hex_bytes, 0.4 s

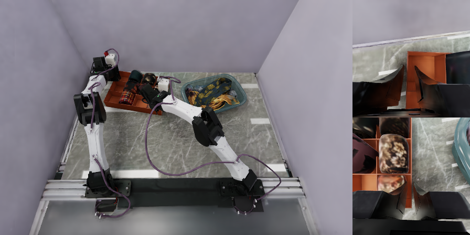R -67 799 575, 15 64 75, 98 -2 -18, 15. L -366 816 787, 16 59 79, 99 -7 -15, 26. Camera 858, 1 86 51, 100 -2 0

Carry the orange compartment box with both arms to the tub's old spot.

8157FC7F48038087F9D068178067FE80D80A806AF2
